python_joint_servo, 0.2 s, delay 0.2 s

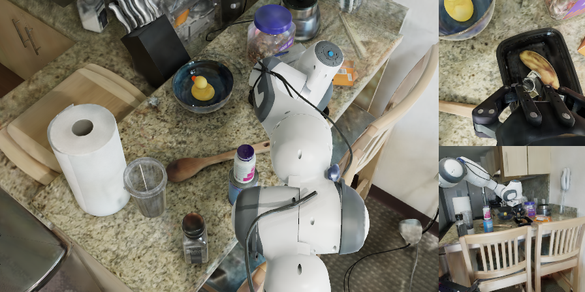R joints -10 30 -12 -91 29 136 126, 735 -224 63, 39 11 -92, 26 -97 -1, 30. Camera -87 154 1124, 56 -13 -82, -23 -97 0
arm.servo_j([-0.175, 0.518, -0.206, -1.590, 0.512, 2.380, 2.205])
arm.gripper.move(0.030)

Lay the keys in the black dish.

arm.servo_j([-0.162, 0.536, -0.206, -1.607, 0.516, 2.418, 2.215])
arm.gripper.move(0.000)
